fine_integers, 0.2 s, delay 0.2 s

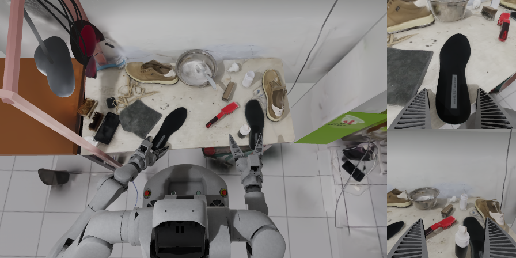R 342 -264 221, 94 -1 -34, 1 -100 3, 119. L 365 135 17, 62 -33 -71, -47 -88 0, 98. Camera 44 -24 1302, 29 -2 -96, -1 -100 1
34210,-26429,22058,25570,370,17853,11887,36530,13500,1708,26647,-6752,10947,9832

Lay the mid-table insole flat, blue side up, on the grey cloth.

34210,-26429,22058,25570,370,17853,10141,36630,13484,1954,26613,-6708,10952,3033
